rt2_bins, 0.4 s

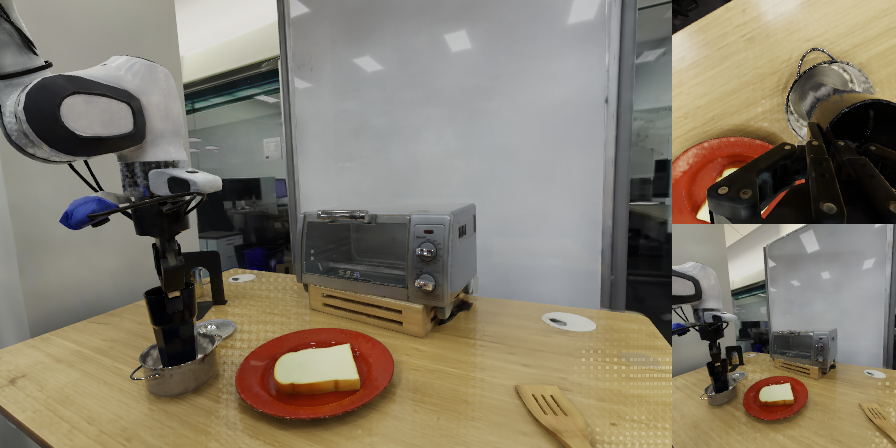R 404 -9 149, 5 6 -100, 50 86 8, 5. Camera 80 -468 326, 88 45 -14, 45 -89 -6

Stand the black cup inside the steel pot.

0 128 128 119 128 128 128 255
